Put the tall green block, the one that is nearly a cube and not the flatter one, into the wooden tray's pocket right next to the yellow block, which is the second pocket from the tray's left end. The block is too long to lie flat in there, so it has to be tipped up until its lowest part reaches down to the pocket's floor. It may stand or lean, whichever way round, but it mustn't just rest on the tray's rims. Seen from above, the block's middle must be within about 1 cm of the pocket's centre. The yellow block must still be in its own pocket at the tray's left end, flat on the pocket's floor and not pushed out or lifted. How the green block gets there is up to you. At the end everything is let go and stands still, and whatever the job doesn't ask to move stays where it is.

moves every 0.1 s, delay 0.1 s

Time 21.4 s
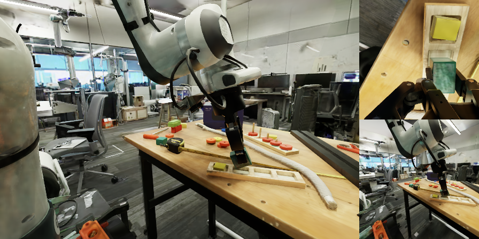C512 R537549353525597491531501595027e451415299

R504511502
R504511502
R504511502
R504511502
R504511502
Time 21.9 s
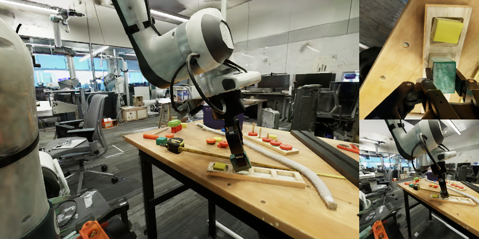C512 R537551352525597491530501595027e452415300

R504511502
R504511502
R504509502
R504507502
R504506502
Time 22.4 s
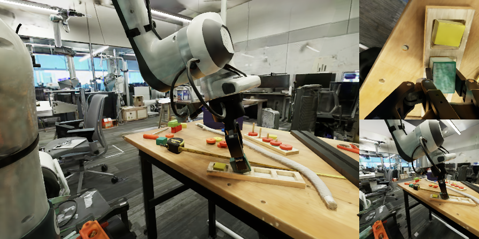C512 R537553352525597491530501595027e453415302

R505505502
R504505502
R504504501
R503503501
R500500500
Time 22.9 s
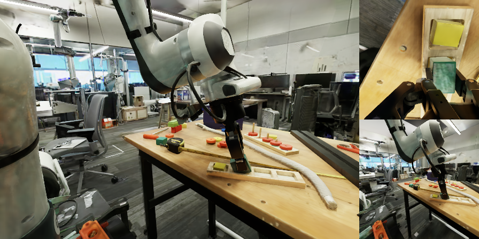C512 R538553353525597492531499595027e454415302

hold
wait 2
R500500500500500500524
R500500500500500500524
R500500500500500500524
R500499501500500500516
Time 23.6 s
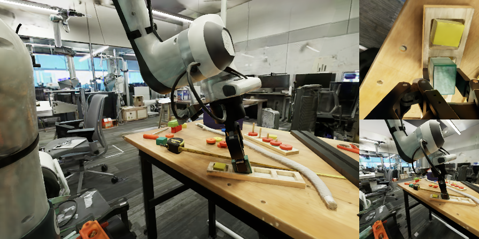C512 R538554353525597492531500595040e454415303

R500498501500500500507
R500498502
R500498502
R500498502
R500498501
R500498501
hold
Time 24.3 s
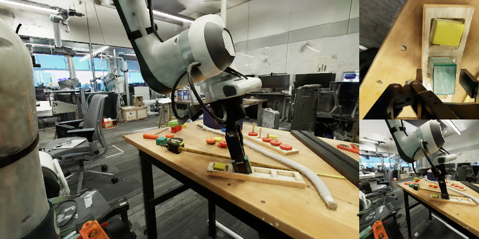C512 R538554353525597492531500595051e454415303

hold
R498492500500500500515
R497484500500500500515
R495469500500500500528
R492455499500500501519
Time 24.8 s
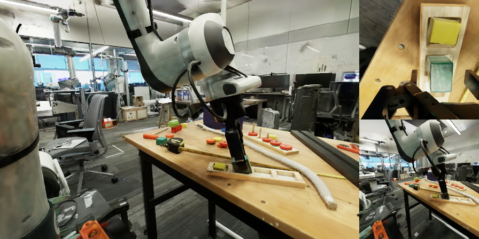C512 R538552354526596492531499595065e453415301

R489446499500500501516
R487441500500499501509
R488456499
R489473498
R491489497500498502500
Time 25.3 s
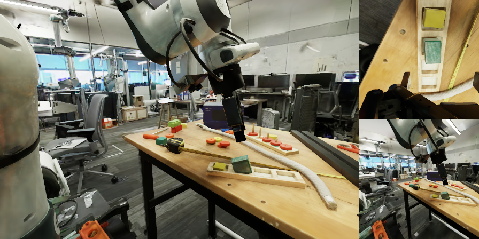C512 R537535354527596492533498594082e444414291

R492499497499498502500
R492503498499498503500
R493503498499498503500
R494502498
R497501498
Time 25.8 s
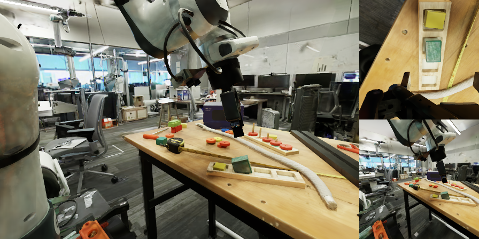C512 R536534354525596493532499595082e442415289

R499500498
R500499498
R501499498
R501499498
R501499499
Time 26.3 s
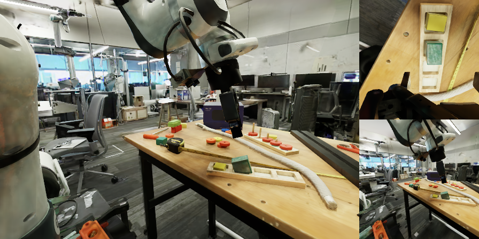C512 R535534354524597492531500595082e442415289

hold
hold
hold
hold
hold
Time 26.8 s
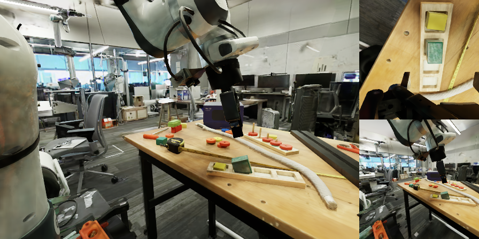C512 R535534354525597492531499595082e442415289

hold
hold
hold
hold
hold
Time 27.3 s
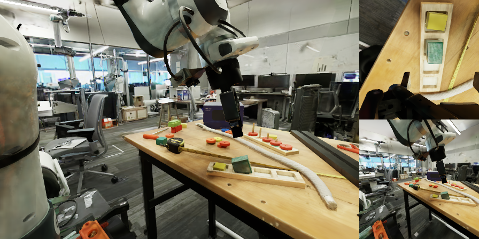C512 R535534354525597492531499595082e442415289

hold
hold
hold
hold
hold
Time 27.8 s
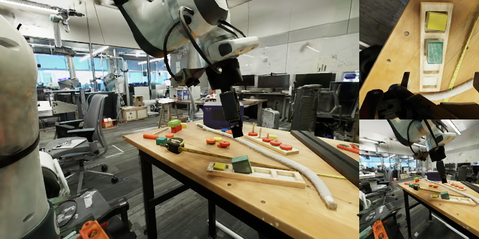C512 R535534354525597492531499595082e442415289

done
